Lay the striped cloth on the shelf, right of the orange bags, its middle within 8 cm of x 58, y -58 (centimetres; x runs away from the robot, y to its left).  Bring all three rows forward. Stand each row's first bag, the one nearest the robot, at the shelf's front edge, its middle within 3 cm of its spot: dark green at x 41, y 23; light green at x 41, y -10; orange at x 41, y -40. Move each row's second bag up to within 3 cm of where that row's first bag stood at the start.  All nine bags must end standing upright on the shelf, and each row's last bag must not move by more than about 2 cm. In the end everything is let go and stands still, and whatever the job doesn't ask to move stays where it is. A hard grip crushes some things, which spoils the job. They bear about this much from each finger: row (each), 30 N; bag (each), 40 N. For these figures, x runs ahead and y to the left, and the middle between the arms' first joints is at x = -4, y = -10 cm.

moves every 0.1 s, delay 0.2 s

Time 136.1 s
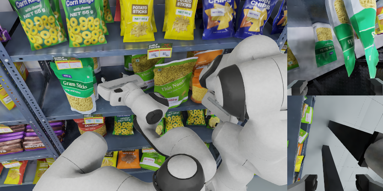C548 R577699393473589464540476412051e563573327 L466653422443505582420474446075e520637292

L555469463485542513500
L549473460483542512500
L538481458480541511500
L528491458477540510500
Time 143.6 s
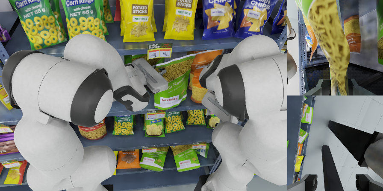C548 R577699393473589464540476412051e563573327 L520652434583500556444497583015e456571323

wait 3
L499499500
L496497500
L487494501500499499500
L479492500501498500500
L465491499501496500500
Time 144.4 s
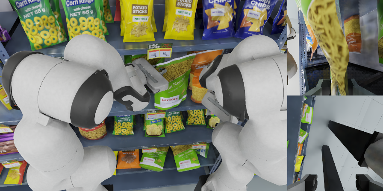C548 R577699393473589464540476412051e563573327 L520652434583500556444497583015e456571322

L454493497502495500500
L444494495502495500500
L439496494502494500500
L440497494502494499500
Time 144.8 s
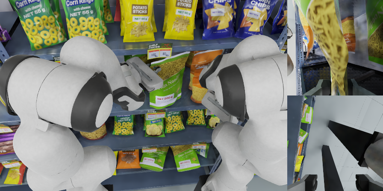C548 R577699393473589464540476412051e563573327 L512651435581501559441497581015e456571319

L444498494501495499500
L457502494501497498500
L469505494
L481511495
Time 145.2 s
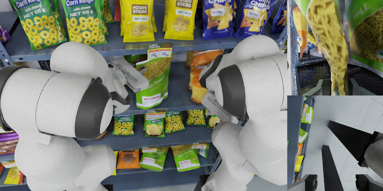C548 R577699393473589464540476412051e563573327 L496651434577501564436496577014e456571313

L488515495
L491516496
L492516497
L493513500503500500514
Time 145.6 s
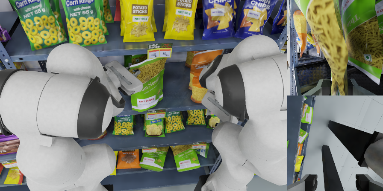C548 R577699393473589464540476412051e563573327 L491653432576501564436498576014e456571313

L493510502503500500500
L494508503503500500514
L495507503503500500500
L493504499502496499524
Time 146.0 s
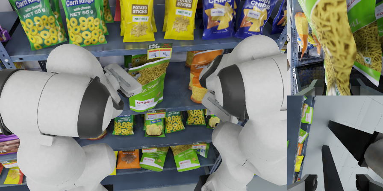C548 R577699393473589464540476412051e563573327 L490655431576501564436498576029e456571313

L491501495501491498522
L486496487498483497527
L484491479495476497515
L487491472487477500515e505516423
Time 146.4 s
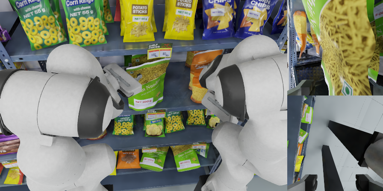C548 R577699393473589464540476412051e563573327 L489654432574500567433500574059e456571311

L488491468481479501505e500519422
L489495470476484501500
L490501475472487500500
L495512476470490498500
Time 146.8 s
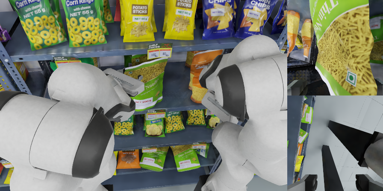C548 R577699393473589464540476412051e563573327 L486653427558513581418510557075e457574297

L501521477469492496500
L509528476470494493500
L514532474470495492500
L514530479476497493500
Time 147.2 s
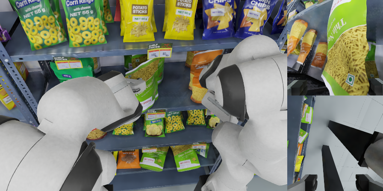C548 R577699393473589464540476412051e563573327 L485655418549535580413529541075e453577286

L512528484480498495500
L507524491487500498500
L503521497491501500500
L501518500495501501500
